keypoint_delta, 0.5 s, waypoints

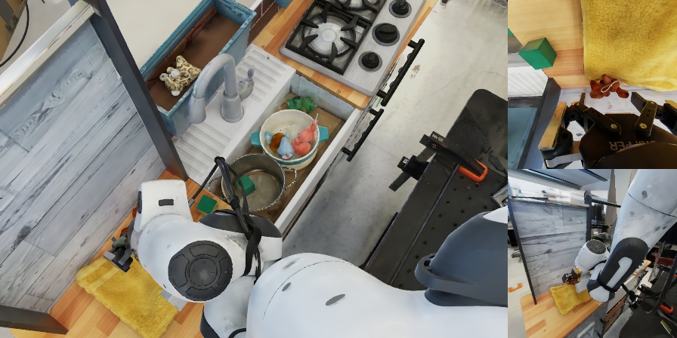R -209 792 205, -44 82 37, -63 1 -77, 90. Camera 948, 0 93 36, 100 0 0

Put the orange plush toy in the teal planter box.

R486526511509503501499501498
